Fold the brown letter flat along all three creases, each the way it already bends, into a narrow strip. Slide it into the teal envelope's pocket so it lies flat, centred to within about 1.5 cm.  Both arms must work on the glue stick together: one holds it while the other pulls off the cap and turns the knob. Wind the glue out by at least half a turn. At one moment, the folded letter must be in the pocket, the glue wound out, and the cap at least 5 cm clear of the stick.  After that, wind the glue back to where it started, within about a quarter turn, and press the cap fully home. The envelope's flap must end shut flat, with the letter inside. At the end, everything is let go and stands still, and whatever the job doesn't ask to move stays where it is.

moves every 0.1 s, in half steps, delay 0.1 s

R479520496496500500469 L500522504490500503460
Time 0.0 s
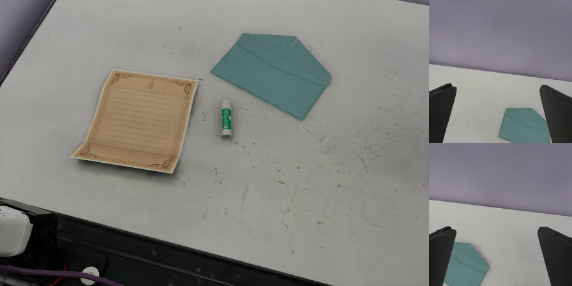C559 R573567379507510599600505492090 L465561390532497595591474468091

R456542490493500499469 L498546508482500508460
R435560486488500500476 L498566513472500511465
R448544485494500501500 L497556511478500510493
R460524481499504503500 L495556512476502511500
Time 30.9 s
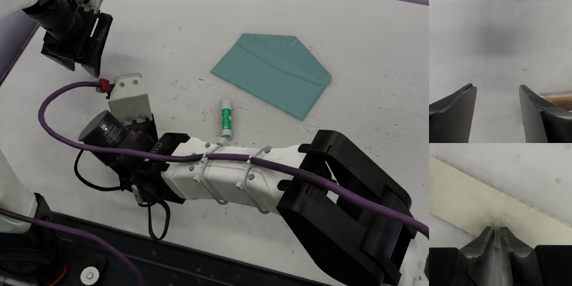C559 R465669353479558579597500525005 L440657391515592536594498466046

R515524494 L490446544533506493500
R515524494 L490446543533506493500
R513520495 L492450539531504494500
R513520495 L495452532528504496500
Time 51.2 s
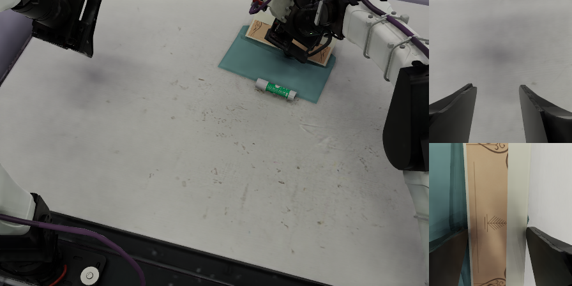C559 R541668420462572557541458581063 L438650397519585550593501463046

R502504499
hold
R502504499
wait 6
R501502497500500500514
R501502497500500500509
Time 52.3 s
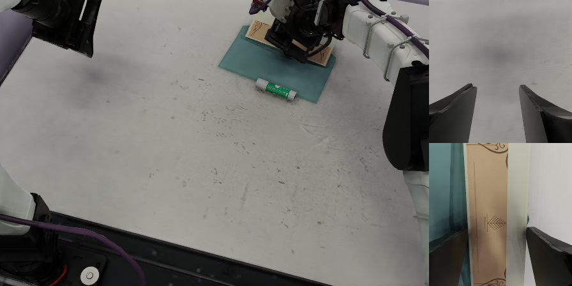C559 R541668420462572558541457581064 L438650397519585550593501463046

R497502490500500500507
R490508478
R486508467
R481508458
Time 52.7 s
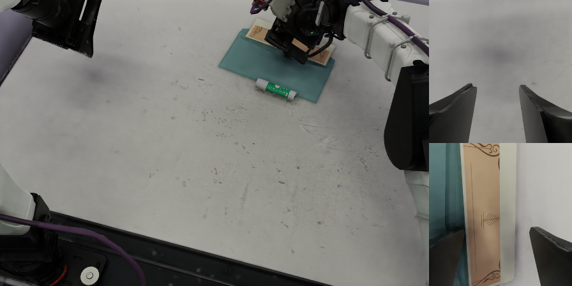C559 R542668420462570560542455579071 L438650397519585550593501463046

R476510449493498499500
R471512440489498497500
R469514433486498499500
R467514429484498500500
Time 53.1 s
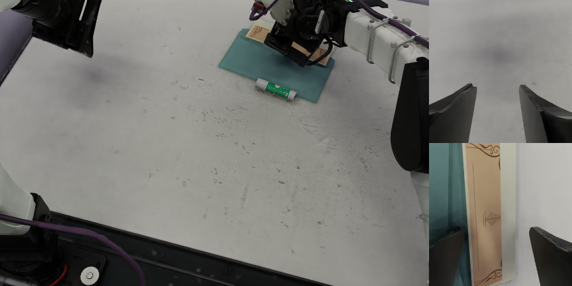C559 R541667419462568563541452577071 L438650397519585550593501463046

R469516433484498500500
R474514441484500500500
R476516445482500501500
R475516443482500501500
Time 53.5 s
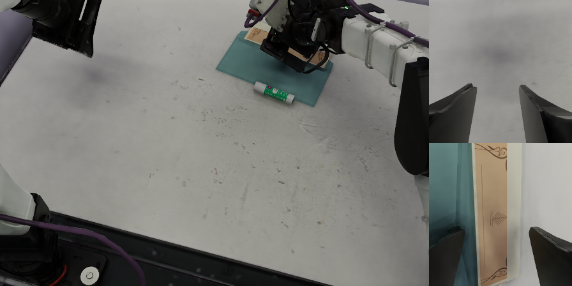C559 R539667416463568563541451577071 L438650397519585550593501463046

R472516438482498501500
R472516433482498501500
R472516438480498502500
R476516445482498501500
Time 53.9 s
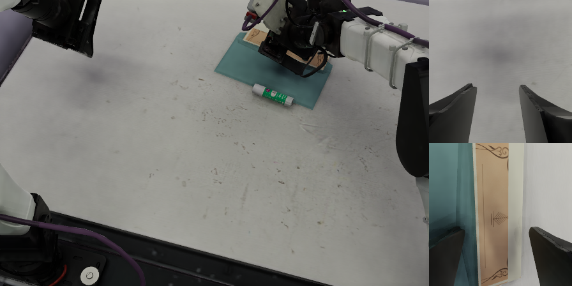C559 R538667414463568563541451577071 L438650397519585550593501463046

R482516451482498501500
R482516451482498501500
R482516451482498501500
R482516451482498501500
R482516451482498501500
R482516451482498501500
R480516447482498501500 L528500493505500497540
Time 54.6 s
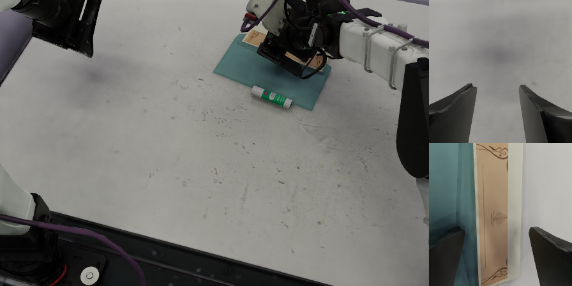C559 R538667413463568563541451577071 L438650397519585550593501463046

R477516442482498501500 L559500487509502495540
R474516437482498501500 L583500481512502493534
R475516439480498502500 L568492487515500494507
R475516439480498502500 L563480497522496494500
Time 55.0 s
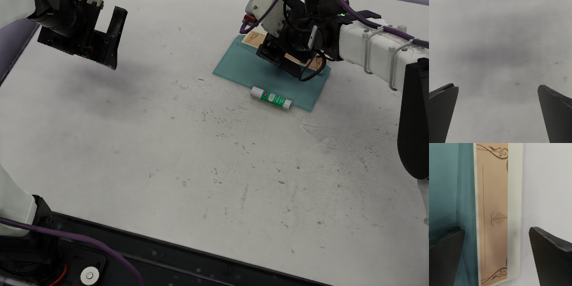C559 R537667412463568563541451577071 L449653393523585548591499458090

R475516439482498501500 L562478504524492493500
R474516434482498501500 L575484499526494493500
R475516436480498502500 L564484500521496493500
R475516439480498502500 L563484501523494492500
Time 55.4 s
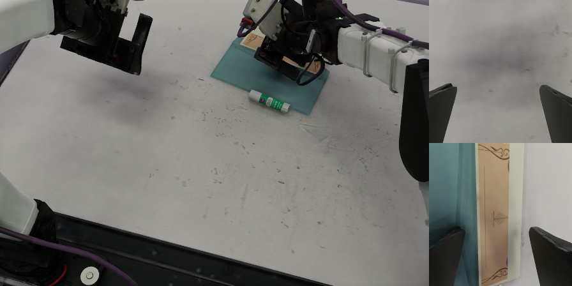C559 R536667410463568563541451577071 L460653390526581552590499457090

R477516439482498501500 L565480505525492491500
R475516436482498501500 L576482501526492490500
R476516438482498501500 L563480501523494492500
R476518438482498501500 L562478504525492491500
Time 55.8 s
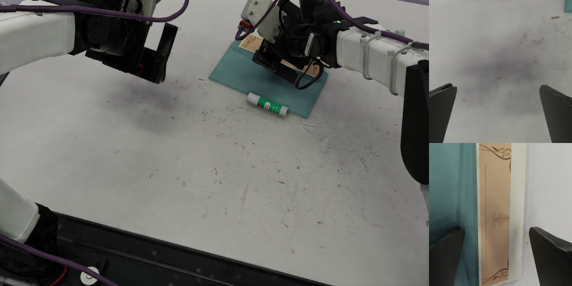C559 R535667408462568563541451577071 L472653387529577556589499455090

R477516439482498501500 L564478508525490491500
R475516436482498501500 L577480503526490490500
R477518439479498500500 L564480503522492490500
R484514452482498501500 L562482504523490487500
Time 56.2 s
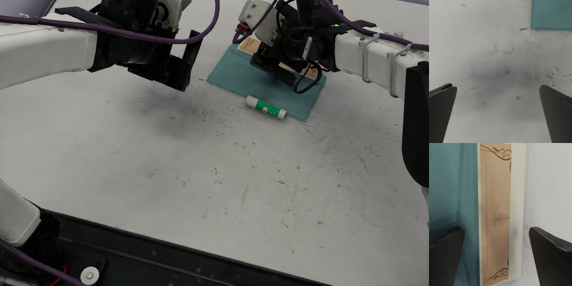C559 R534667406462568563541451577071 L483652384532573561589500454090

R492512465482498501500 L560486505521490488500
R497510474482498501500 L574492502524490489500
R498510476482498501500 L564494500520492491500
R497486490489498501500 L564498503518492492500
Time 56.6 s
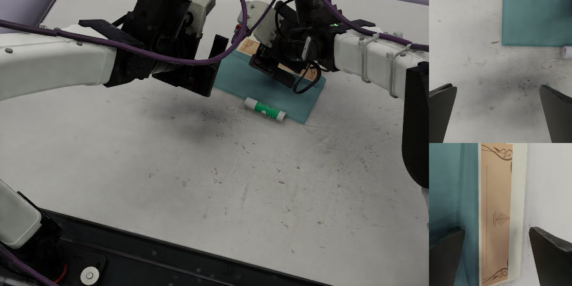C559 R534667406463570561541453578071 L494651382535567566588500453090

R497462504497498504500 L562500504517490490500
R497440515503498505500 L575498504521490488500
R498438517506498506500 L564494503519492489500
R506446527504504516500 L567488506521490488500
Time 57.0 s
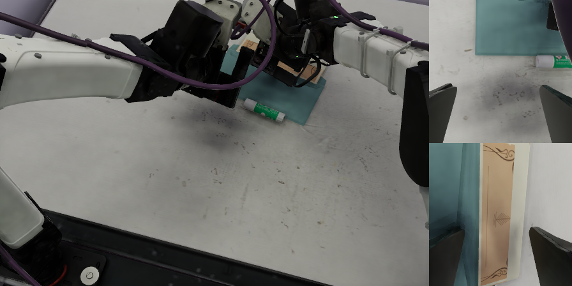C559 R533664406462571559540455580071 L505654378537563568588501452090

R514466529499510523500 L570480511524490486500
R525480532495516528500 L582478511525490484500
R529486539492524534500 L596484508529492482500
R523486540489526538500 L598484511529492479500
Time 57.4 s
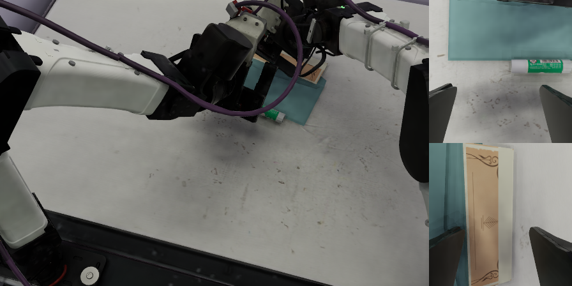C559 R536665410459570559548461579071 L514657376537559571588502452090

R509476536493522536500 L580480517528490477500
R504474537493520536500 L562488520527490478500
R503472535494518533500 L548490524527490478500
R504472537495516532500 L541494523527490478500
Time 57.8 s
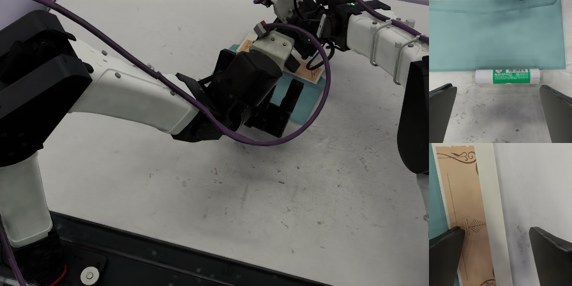C559 R538668415456567560561474575071 L524660374541552575587502451090

R506474531497514527500 L531502519524492482500
R507474528496514525500 L517498514517492486500
R506472527498512524500 L507492512515494489500
R506472527498512522500 L501484513511494491500
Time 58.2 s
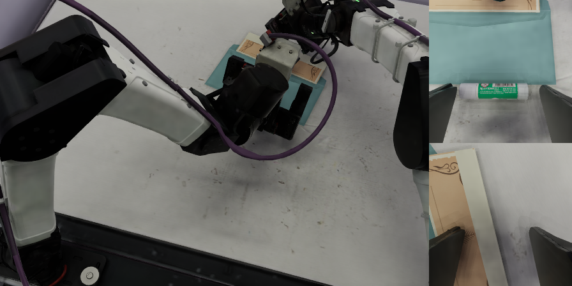C559 R539669419454565560568483571071 L528662375542545579588500453090

R507474524498510522500 L498486513509494492500
R507472524499510519500 L494492510507494496500
R507474524499510519500 L493494508508494498500
R506474519500510516500 L494496506506496499500
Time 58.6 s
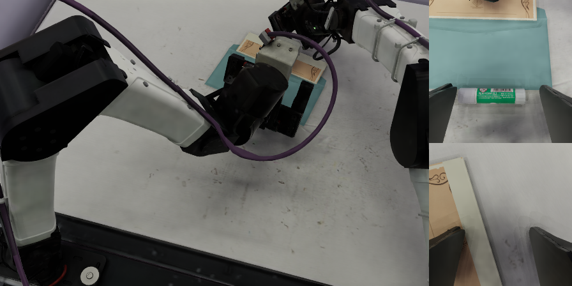C559 R540670422452563560573490568071 L528660376542542580589499454090

R506472515502508512500 L496498505
R506472510502504508500
R506470510504502507500
R506470510505502504500
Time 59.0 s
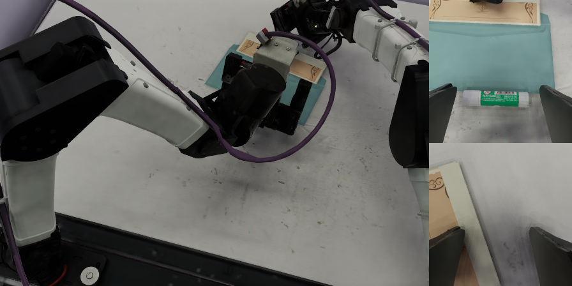C559 R540670422451563561574494567071 L528660377542539582589499455090

R505470509505502504500 L499504498
R505470509506502503500 L499504498
R502472508506500503500
R499474507506500503500
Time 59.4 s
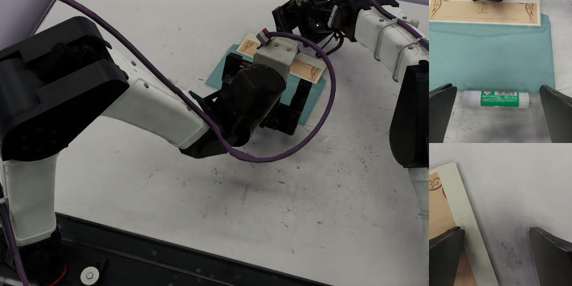C559 R541670423451563561575495566071 L528660377542540582589500455090

R498474505505500502500
R497474506505500502500
R497476506507500501500
R497476506507500501500
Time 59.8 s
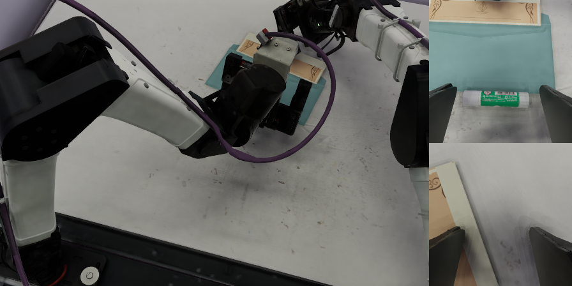C559 R541669423451562561575495566071 L528660377541540582589500455090

R497480504
R499482503
R498484501
R499488498
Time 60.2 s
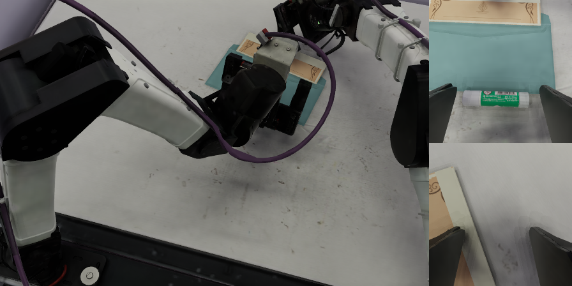C559 R541668424451561562575494565071 L527660377541540582589500455090

R499492498
hold
R502510495
R502516495
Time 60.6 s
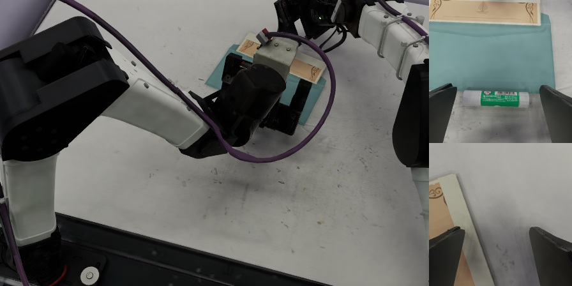C559 R541665424450559564575493565071 L527660377541540582589500455090

R502516495
R502506499
R500504500
R500504500
R500504500
R502508499497500499460 L499506498
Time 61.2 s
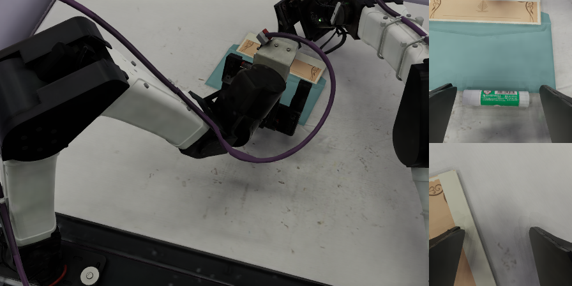C559 R541666423450560563575494565071 L527660377542540582589500455090

R503512498497502499460 L497510499
R503514498497502499460 L497514499
R503518496497502499474 L498514501501502497500
R504522495497504499478 L501510502
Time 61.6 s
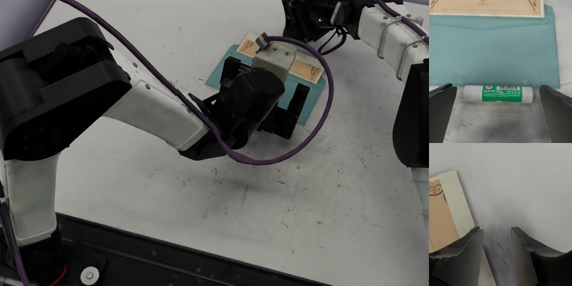C559 R541667423450560563575494565012 L526664376541543581589502454090

R504524495497504499490 L505506504503504494500
R504520500 L507504505505504493500
R505512504 L509508509505502493500
R504512507 L509508509505500493500
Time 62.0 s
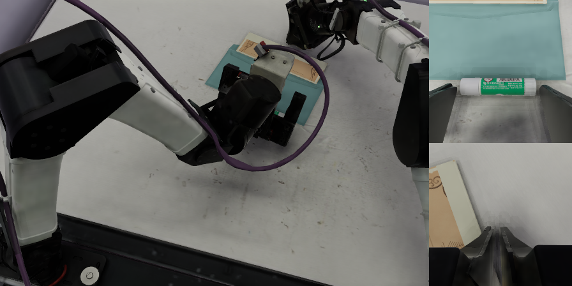C559 R541670422451561562576495565004 L526667375542543580588502453090

R502518503 L509506511505500493500
R502518503 L509502511505500493500
R505518504 L509500511507500492500
R505520504 L506506510505498493500
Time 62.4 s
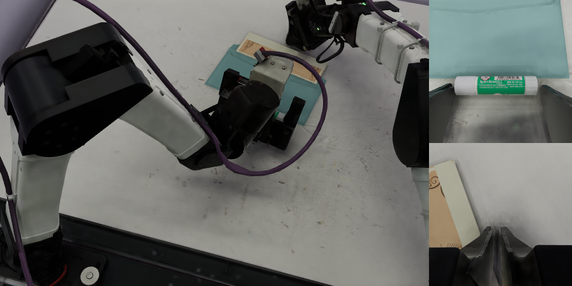C559 R541671422451561562576495565004 L526669375543542580588501452090

R504522503 L502510508504498495500
R504520503 L499510507
R505520502 L497510504
R505520502 L495512503
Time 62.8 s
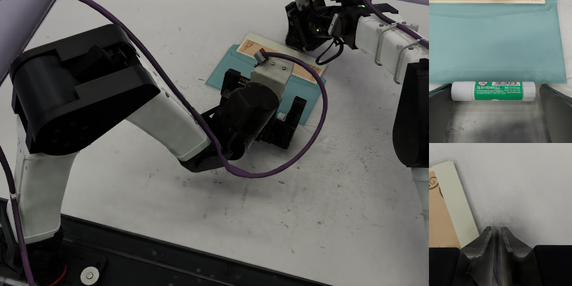C559 R541671423450560563576495565004 L527669376544540581588500452090

R505518502 L495512503
R504520500 L495512503
R504518500 L494512501
R504518500 L494512501
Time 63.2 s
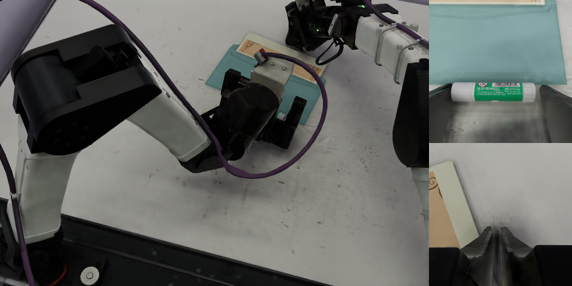C559 R541671423451560563576494565004 L528669376544539581588500452090

R503518498 L494512501
R503518496 L495512498
R503518496 L495512498
R503518496 L495512498
